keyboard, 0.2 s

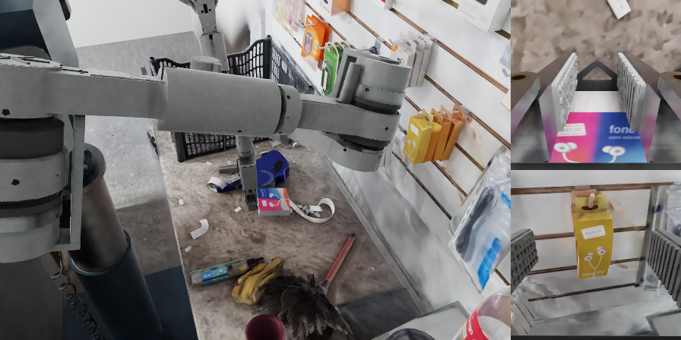R 230 460 592, 98 17 11, 12 -1 -99, 74. L -7 918 800, 7 100 1, -11 0 99, 27. Camera 968, 0 70 71, 100 0 0

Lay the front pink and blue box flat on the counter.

R> z2 L> a1 f10 w2 x4
